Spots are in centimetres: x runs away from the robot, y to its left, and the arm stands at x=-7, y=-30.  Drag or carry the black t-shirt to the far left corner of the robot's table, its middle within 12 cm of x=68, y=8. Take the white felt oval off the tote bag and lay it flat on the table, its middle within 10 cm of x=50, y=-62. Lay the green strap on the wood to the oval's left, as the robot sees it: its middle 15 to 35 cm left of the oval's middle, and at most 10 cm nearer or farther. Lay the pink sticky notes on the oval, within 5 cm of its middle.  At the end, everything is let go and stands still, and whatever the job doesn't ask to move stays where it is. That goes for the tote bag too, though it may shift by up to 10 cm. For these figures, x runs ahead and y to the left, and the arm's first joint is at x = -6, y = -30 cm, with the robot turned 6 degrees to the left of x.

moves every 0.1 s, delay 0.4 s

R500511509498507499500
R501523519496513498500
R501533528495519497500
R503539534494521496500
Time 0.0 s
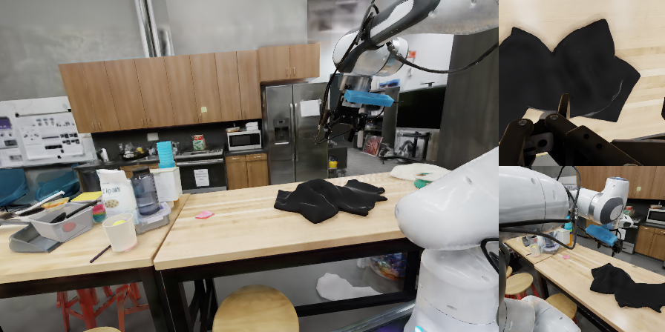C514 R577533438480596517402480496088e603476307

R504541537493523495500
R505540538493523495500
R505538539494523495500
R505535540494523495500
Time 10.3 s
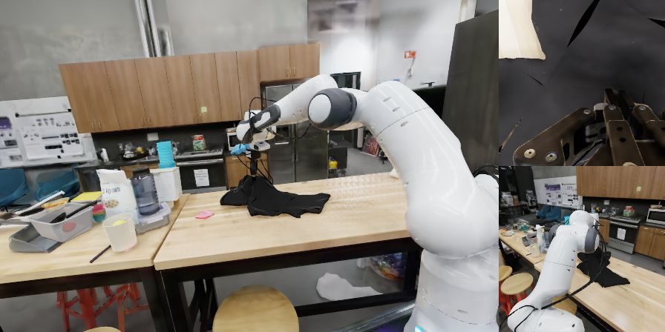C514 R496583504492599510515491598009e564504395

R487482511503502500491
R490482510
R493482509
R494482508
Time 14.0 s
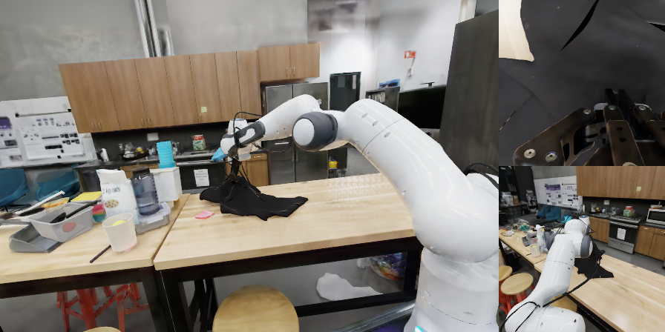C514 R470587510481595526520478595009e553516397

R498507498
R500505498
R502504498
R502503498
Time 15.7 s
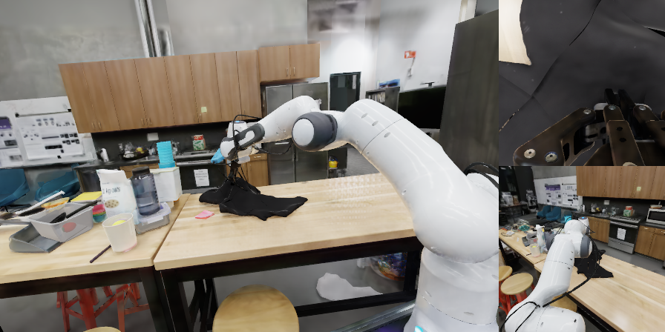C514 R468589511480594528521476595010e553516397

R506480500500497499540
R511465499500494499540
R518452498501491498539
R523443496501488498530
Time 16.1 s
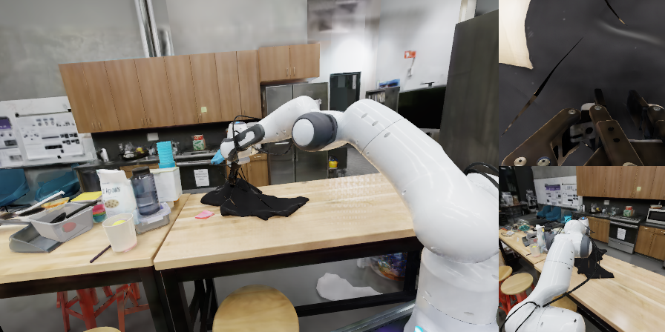C514 R468591510480594527521477595044e553515397

R531448493500487498521
R537456489500486499511
R542470486499485500500
R544481484499485500500
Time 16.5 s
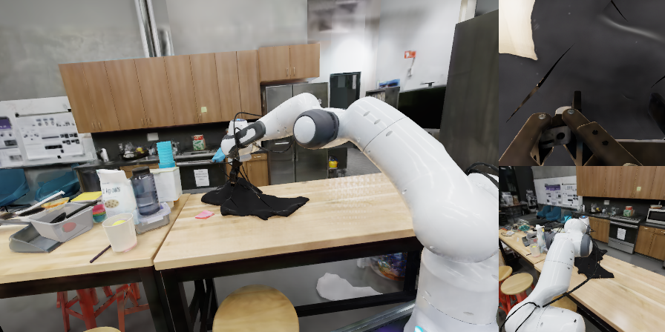C514 R472584510482595527516476596077e555512396

R544486483499486501500
R542487484500486502500
R540486485501486502500
R539485486502486502500
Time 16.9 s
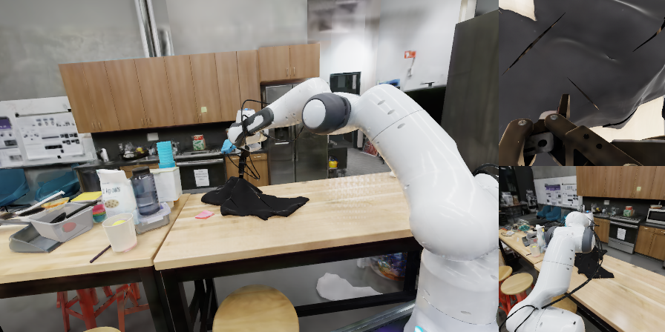C514 R487578509483596523503477597088e563502393

R539484487502486503500
R539484487502486503500
R539484488502486503500
R539484489503486502500
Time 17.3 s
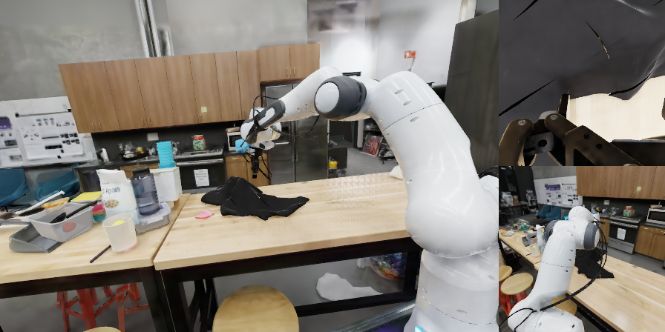C514 R501579506484597520493479597088e569495390

R538484490503486502500
R537484491503486503500
R537484492503486503500
R537484493504486503500
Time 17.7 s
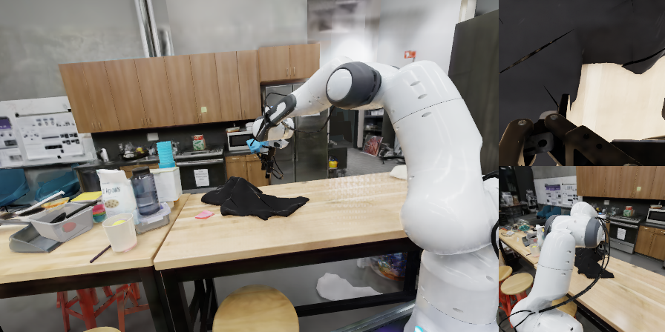C514 R516579503483597517482480596088e576489386

R537484494504487502500
R537484494504487502500
R536484495504487502500
R537485495504486502500
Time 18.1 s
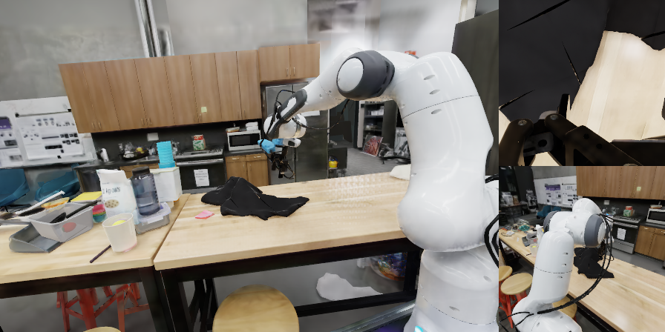C514 R530580499483598514472482594088e581485382

R538485495504486502500
R539485495504486501500
R540484496504487501500
R540484496504487501500
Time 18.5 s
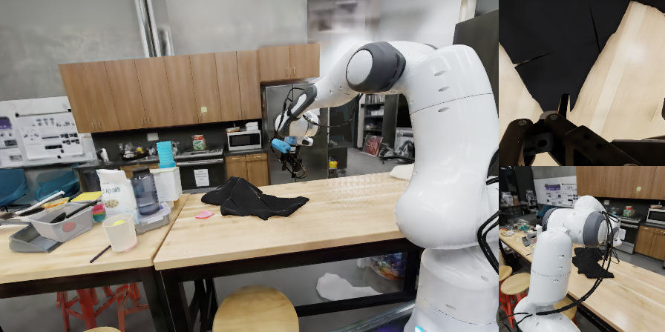C514 R544580497483598512462482591088e586482378

R540484496503486501500
R540484495503486501500
R540484495502486501500
R540484495502486501500
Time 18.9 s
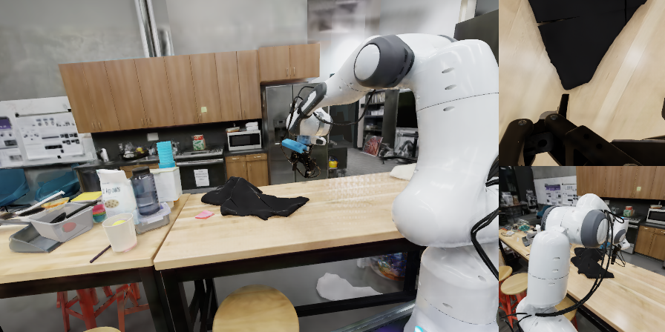C514 R559581494483598511452482586088e589480375

R539484495502486501500
R539485496503486501500
R539485496503486501500
R540485496503486501500
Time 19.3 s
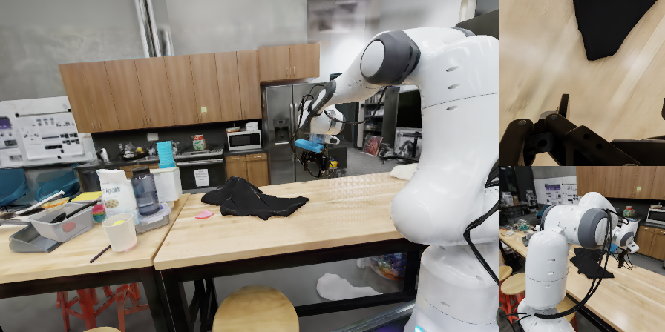C514 R573582492484598509443483580088e592478373

R540485497502486501500
R540484498502486500500
R540484498503486500500
R540484499503486500500
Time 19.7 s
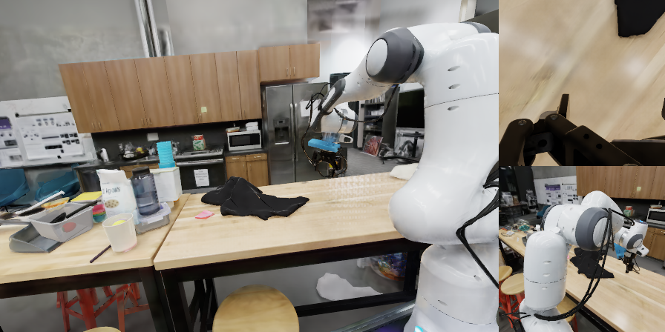C514 R588582489485599507434484574088e595478372

R541485499503486500500
R542485499503486500500
R543485500503486500500
R543485500503486500500
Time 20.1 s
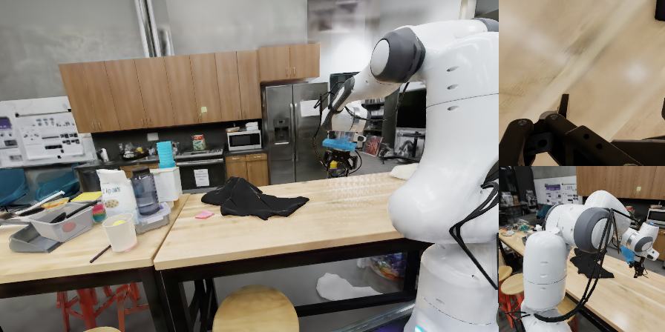C514 R602583487486599505427486567088e598477371

R543485501502486500500
R544485503502486499500
R545485505503485499500
R546486507503485499500
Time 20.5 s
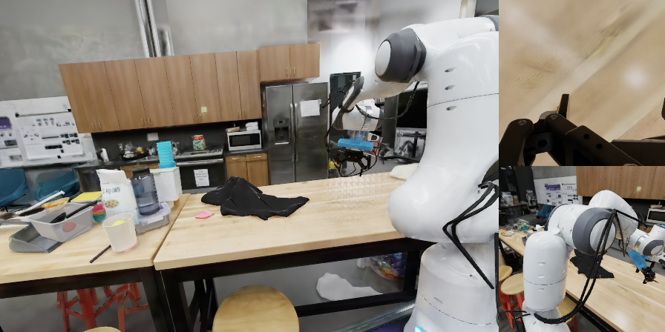C514 R616583483486599504420487559088e600477370

R547488508502485498500
R549489509502485498500
R550489510502485498500
R550489510502485498500
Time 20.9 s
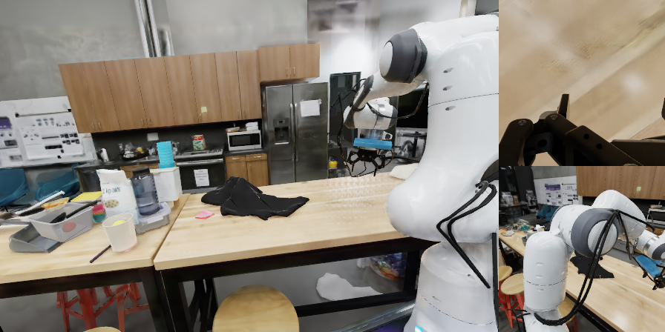C514 R630583479487599503414487550088e603477370

R551489509502485497500
R552489509502485497500
R552489509501485497500
R552489510501485497500
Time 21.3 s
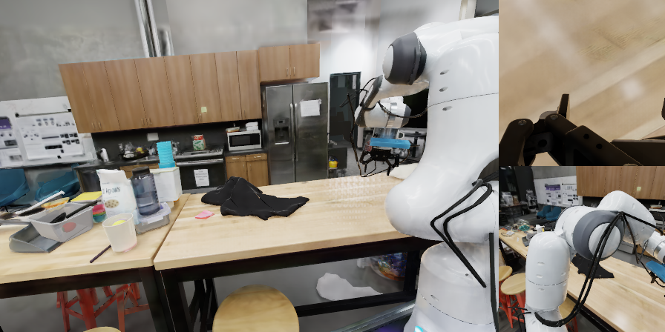C514 R643584477488599502410488541088e606478371

R553490510502485497500
R553490510502485497500
R554490509502485497500
R554489509501485497500
